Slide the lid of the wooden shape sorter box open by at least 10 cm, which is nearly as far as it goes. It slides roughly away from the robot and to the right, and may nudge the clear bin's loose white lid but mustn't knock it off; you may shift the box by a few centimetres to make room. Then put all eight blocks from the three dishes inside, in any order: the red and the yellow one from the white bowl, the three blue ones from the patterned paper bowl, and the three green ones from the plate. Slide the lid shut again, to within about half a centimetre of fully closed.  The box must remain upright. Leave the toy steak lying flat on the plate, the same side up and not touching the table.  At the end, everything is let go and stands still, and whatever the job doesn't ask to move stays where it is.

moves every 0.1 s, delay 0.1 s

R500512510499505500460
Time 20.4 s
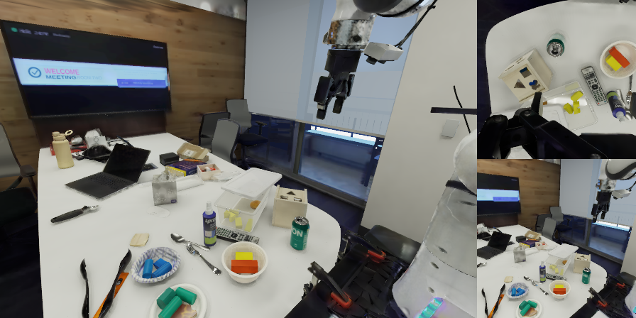C519 R560520397500599515426510433088e629451290

R499523519499509501460
R499534528498514501460
R500531527498512501460
R501533529498513500460
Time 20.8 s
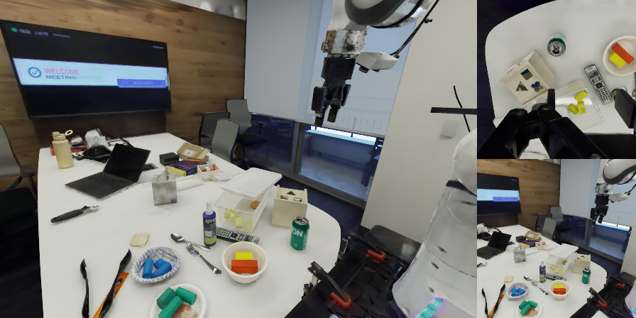C519 R559527402500599514421508440054e626448293

R500533531498515501460
R500536534498516501460
R501530529499514501467
R500531530498514501477
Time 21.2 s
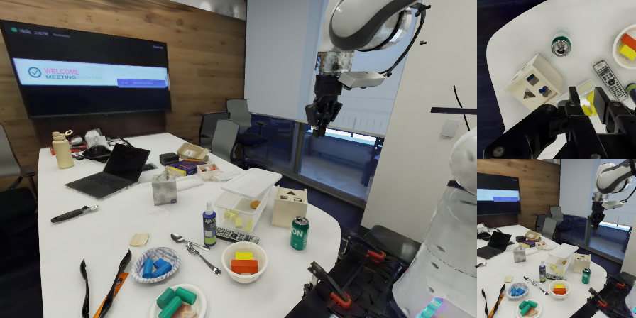C519 R559538411501599511413506451007e618442303

R500531531498515501488
R499533535498516501500
R499527530498514501500
R498528532498514501500
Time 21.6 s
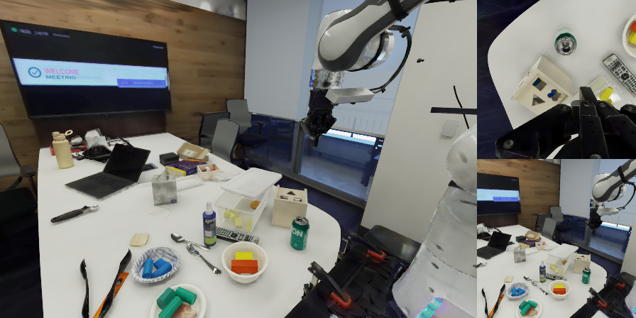C519 R560546417502599510408505462000e612439311

R497530534498515501500
R497533537498516502500
R497528532498514502500
R497530533497514502500
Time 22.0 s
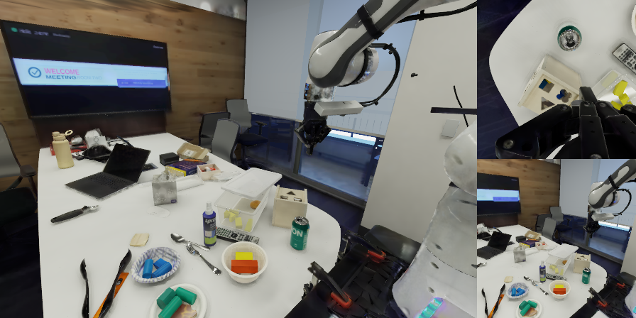C519 R560556425502600508403504475000e604437324

R496531535497515502500
R496534538498517502500
R496529533498514501500
R497531534498515501500
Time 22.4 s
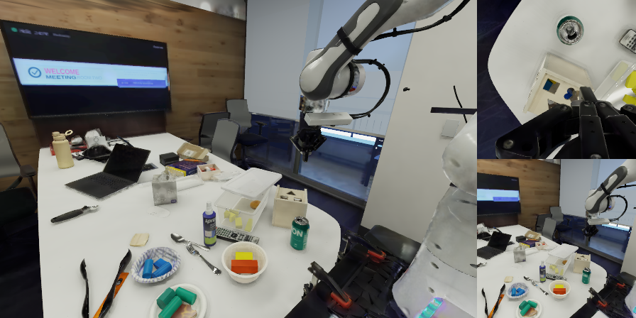C519 R560566433502600506401503488000e598438336

R496532535498515502500
R496535538498517502500
R497530533498514502500
R497532533498514502500
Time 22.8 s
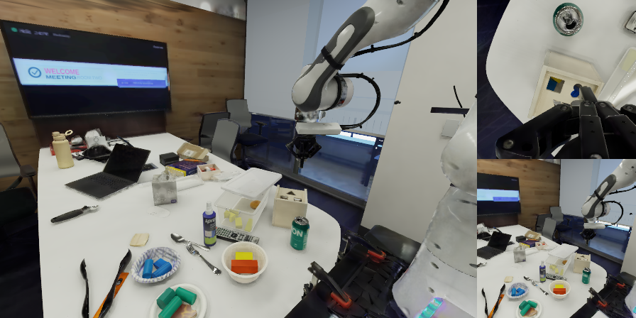C519 R559575441502600504400502502000e592441348

R497534534498515502500
R497537537498517502500
R497531532498514501500
R497535530498513501500
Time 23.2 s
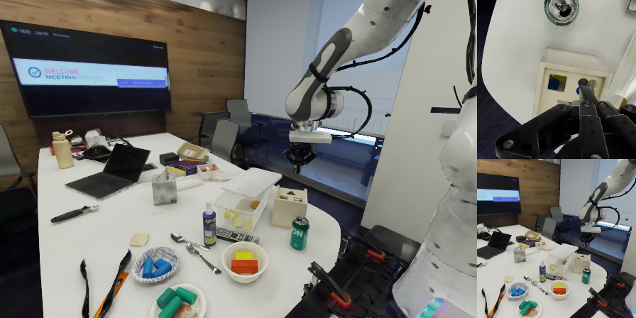C519 R559583447501600501401501513000e588445358

R497539527499512501500
R497542526499512501500
R498536523499510501500
R498534519500507501500
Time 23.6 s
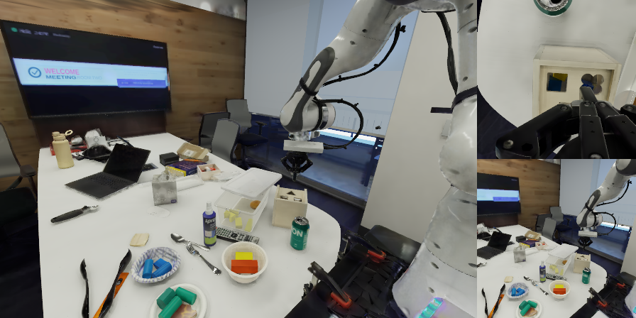C519 R559594452501600500403501523000e584451368

R498529516500505501500
R497526512500504501500
R497522510500503502500
R497518509501503502500
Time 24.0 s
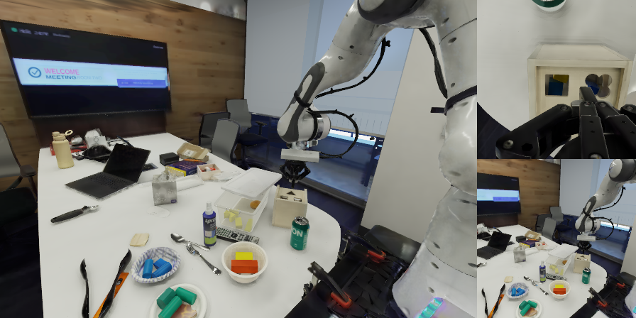C519 R559603454502600499403502525000e581456374

R497515508
R496512507
R495511507
R495510507
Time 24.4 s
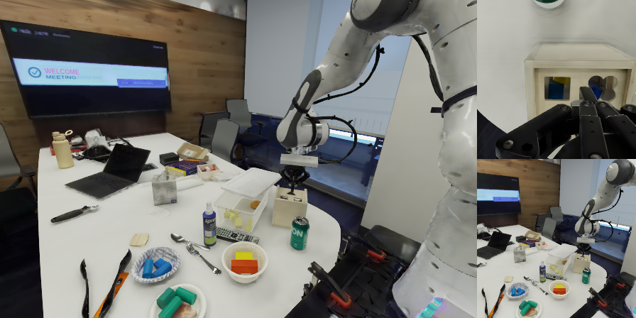C519 R559607455502600500403502526000e580458377

R496510507
R496508506
R496506506
R496503506
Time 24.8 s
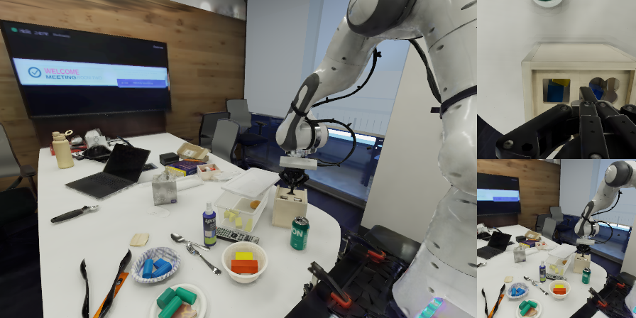C519 R559609455502600500404502526000e579459378

R496501506
R496500505
R496500505
R497501504
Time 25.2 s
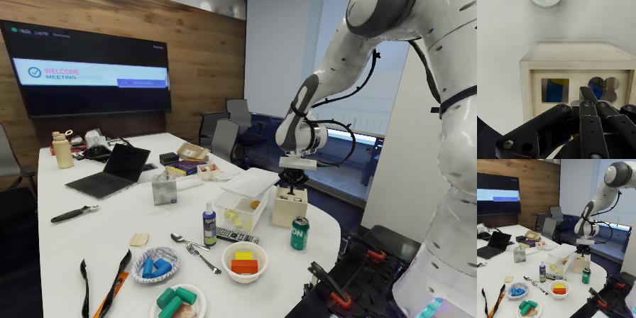C519 R559609456501600500404501527000e579460379

R498501503
hold
hold
hold
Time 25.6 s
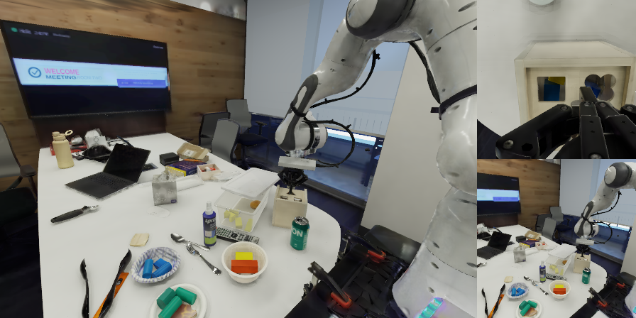C519 R558610457500600500404500528000e579460379

hold
hold
R502506498
R502511496
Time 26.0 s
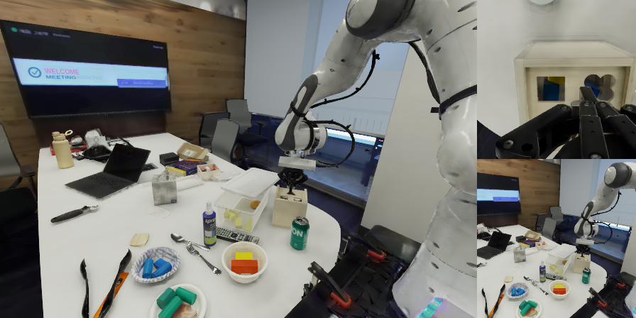C519 R558610457500600500404500527000e579461380

R503515495
R503516494499499499500
R502512495
R502509496
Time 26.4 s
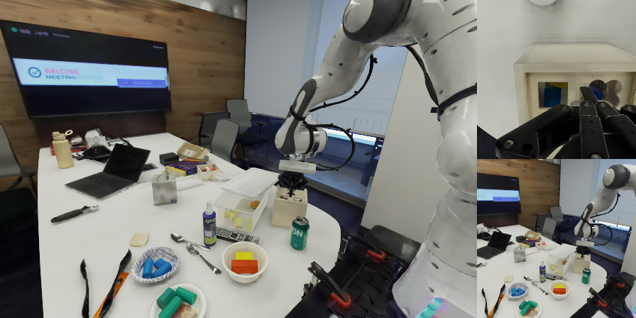C519 R559614456500600500404500527000e579462381

R501507498
R501505499
R500505499
R500505500
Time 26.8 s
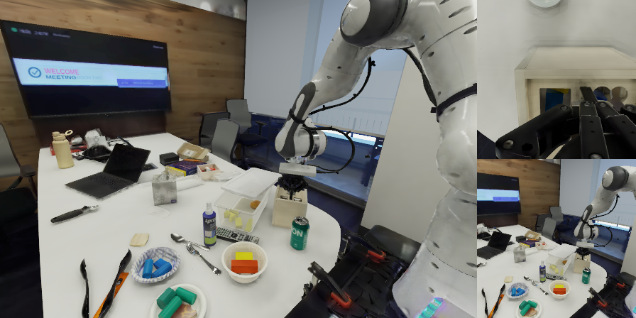C519 R559616455501600499404501527000e578464382

R500505500
R500505500
R500505501
R500503501
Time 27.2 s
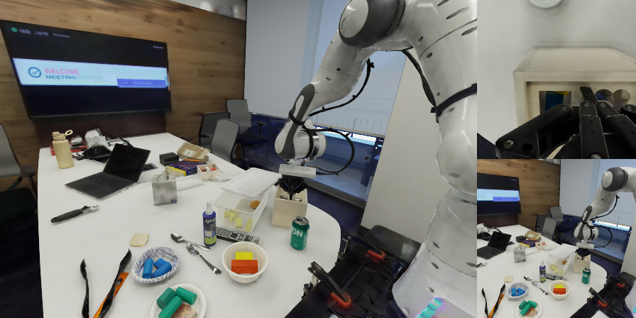C519 R559617455501600500404501526000e578464383

R500503500
R500503500
R500503500
R500503500
R500503500
R500503500
R500503500
R500503500
R500503499
R500503499
R500503499
R500503499
R504506507
R507510516
R509510524
R510510527
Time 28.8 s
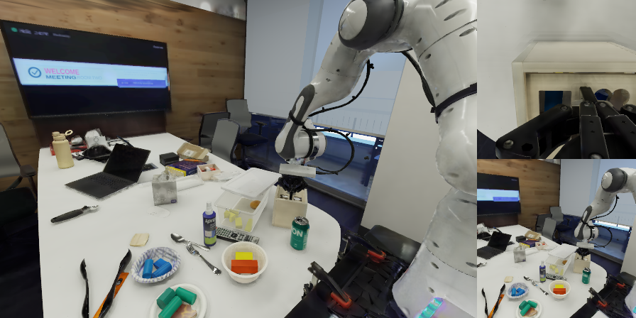C519 R560617460500600501404500527000e579466384

R510510527
R509510525497500500500
R509510525497500499500
R509510525496500499500
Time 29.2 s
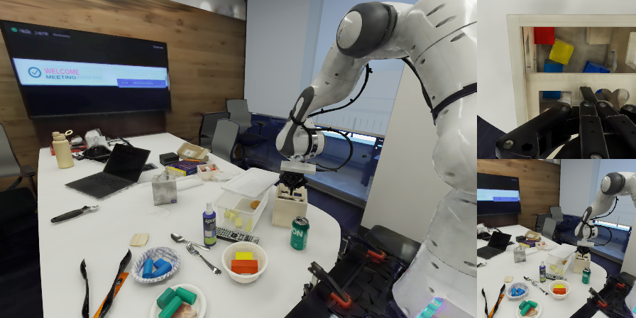C519 R563617469499600503404499527000e580469388

R509510523496500499500
R508510520496500499500
R507510516497500499500
R505510508497500499500
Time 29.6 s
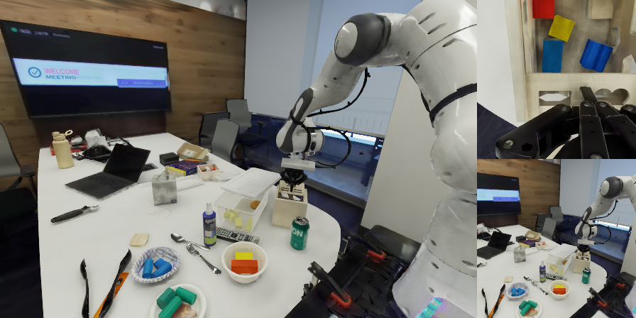C519 R565617477499600503404499527000e581473391

R504509505497500499500
R503508503496500499500
R503507502496500499500
R503506503496500499500
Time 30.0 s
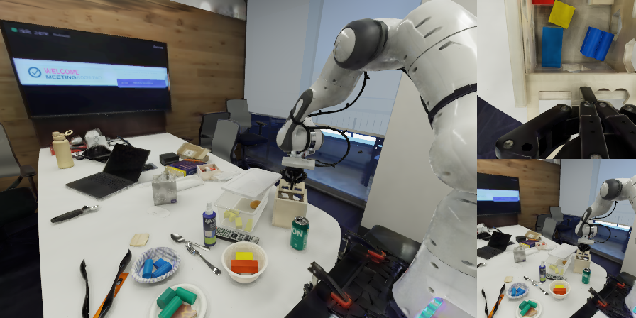C519 R566617481499600503404499527000e582475392

R503506503497500499500
R503505504497500499500
R503505502497499499500
R502505499497499499500
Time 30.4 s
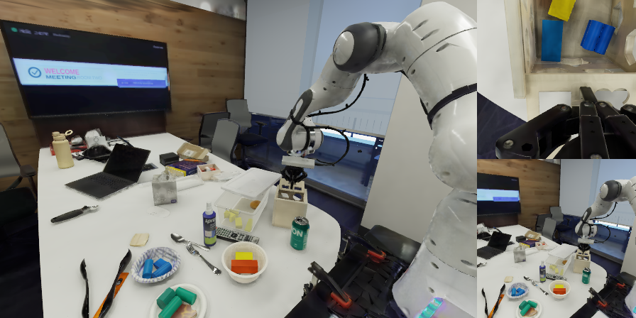C519 R567617483499600502404499527000e582476393

R502505497497499499500
R501505495497500499500
R501505495497500499500
R501505495497500499500
R501505495497500499500
R501505495497500499500
R501505495497500499500
R501505495497500499500
R501505495497500499500
R501505495497500499500
R501505495497500499500
R501505495497500499500
R498484491497499499540
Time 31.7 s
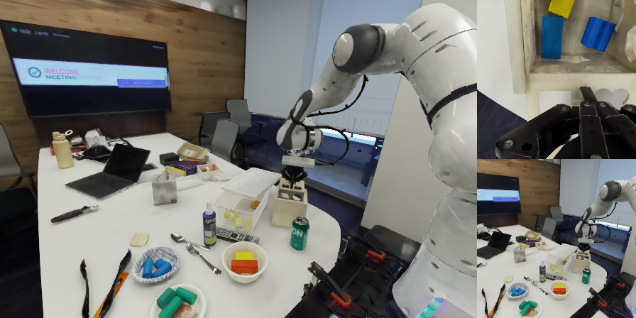C519 R567617483499600502404499527000e582476393

R495464487497498499540
R488458476497497499540
R482453466497496498540
R478453455498495498540
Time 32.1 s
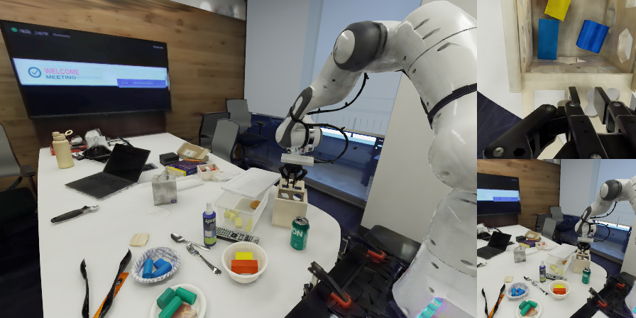C519 R563613482498600501403498525033e582473391

R485462459498497498539
R486470455498497497529
R487476453498498497520
R483479449499498497510
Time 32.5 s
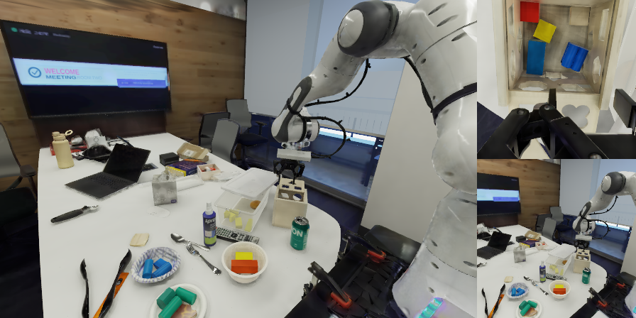C519 R556607473498600500402498520071e580467385

R487480458
R486482458501499497500
R485484457501499497500
R482486453501498497500
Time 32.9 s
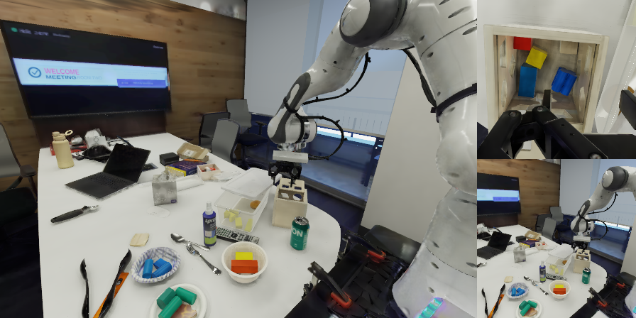C519 R548607462498600498401498517072e577463381

R488485461501499497500
R487486460502499498500
R486487459502498498500
R483489455502498498500
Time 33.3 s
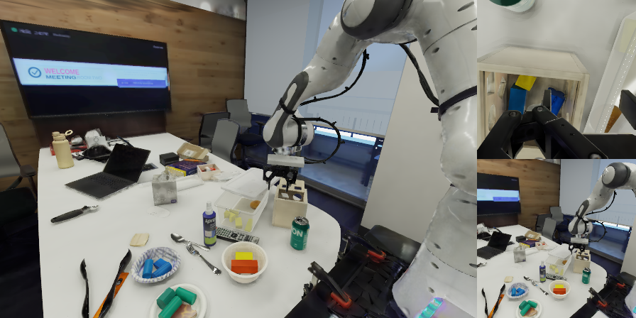C519 R541608452498600498401498514072e575461377

R488488462502499497500
R487490461502499497500
R486491460502498497500
R483493457501498498500
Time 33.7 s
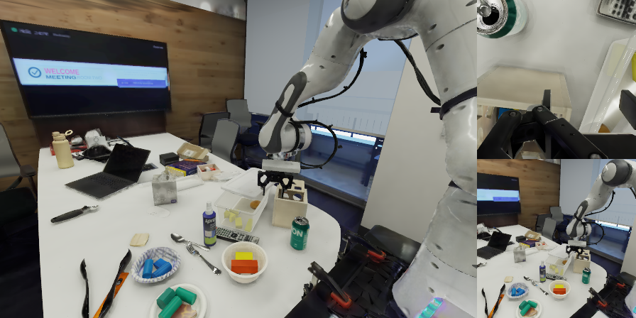C519 R536610444499600498401499512072e572459375

R488491464
R487491464502498498500
R487492463502498498500
R483494458502498498500
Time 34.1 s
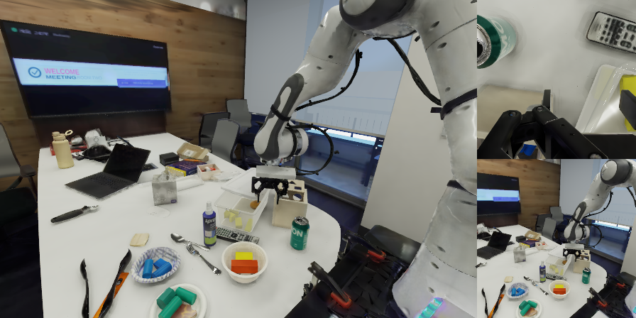C519 R529612435499600498400499509072e569459372

R488492465
R487494464502499498500
R486496464502498498500
R483498460502498498500
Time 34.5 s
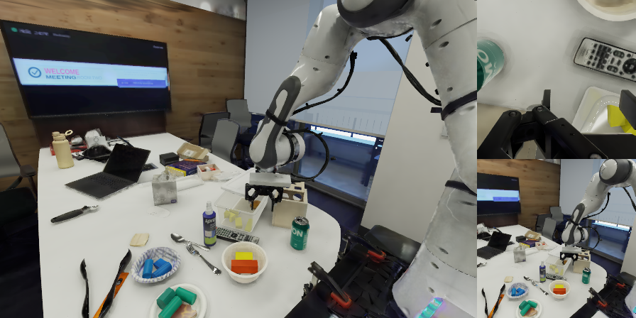C519 R523615425499600498400499506072e566459369

R488497468
R487500467502498499500
R486503467502498499500
R483507463502498498500
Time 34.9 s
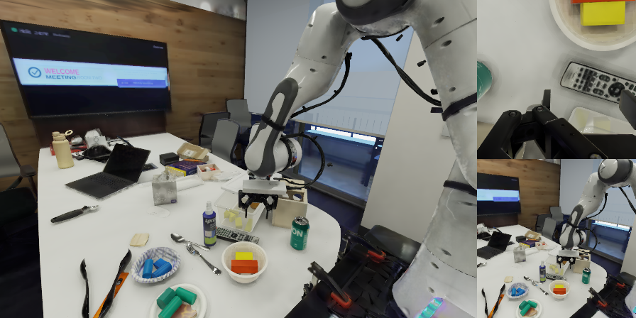C519 R516617416499600498400499503072e562459367

R487504470
R486507470502498498500
R485508470502498499500
R485510469502498499500
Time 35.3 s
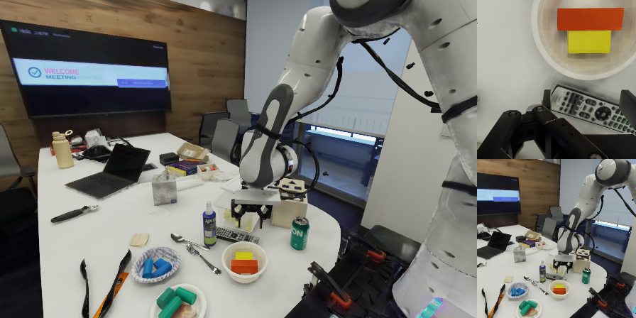C519 R510621407499600498400499500072e557462365

R488508473
R493511480502499498500
R497512488
R499512494
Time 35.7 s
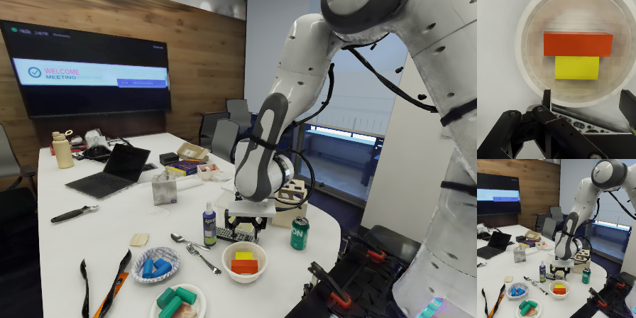C519 R506626399499600498400499498072e552465364

R499511498
R498509500502500499500
R498506500
R497505499
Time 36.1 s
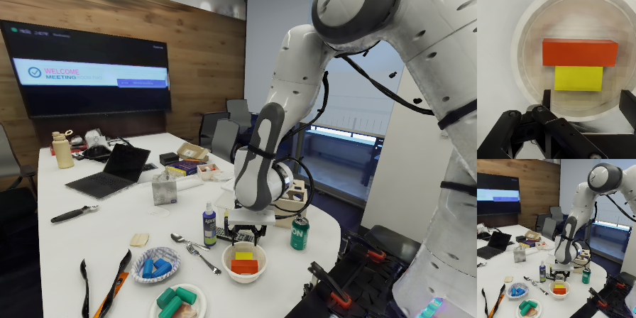C519 R506632398500600498400500498072e549468365

R497503498
R497503498
R497502498
R497499499
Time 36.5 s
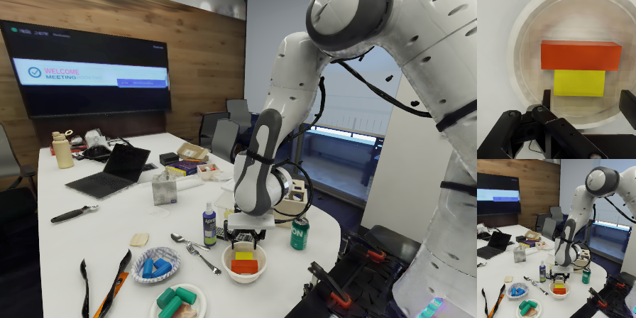C519 R506634398500600499400500497072e548471366

R497496499
R498494500
R498493500
R498492500
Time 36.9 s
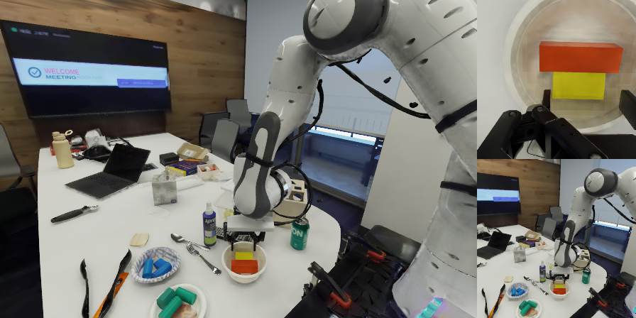C519 R506635398500600499400500497072e547471366

R499492500
R500493500
R501493501
R503493501
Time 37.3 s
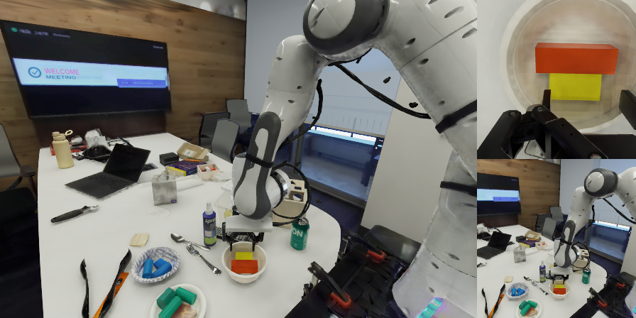C519 R505635397500600499400500498072e547471366

R503494501
R504495500
R505497498
R505498497
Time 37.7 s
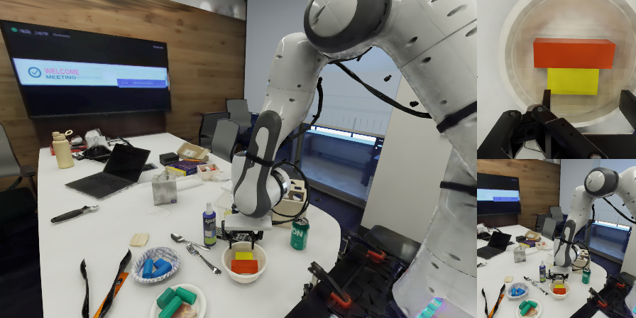C519 R505633398500600501400500498072e547471365

R504499497
R502500498
hold
hold
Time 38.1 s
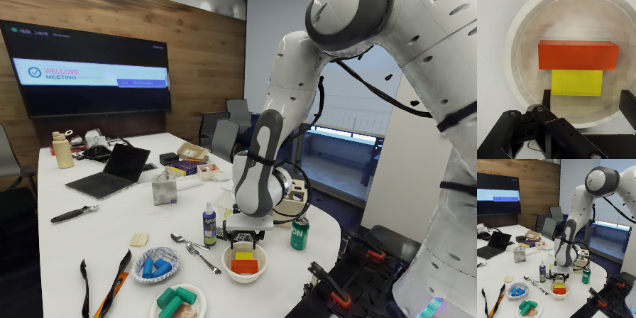C519 R506633398500600500400500498072e548470365

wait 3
R501505499
R502510498500501500500
R502516498
R502520498
R500523499
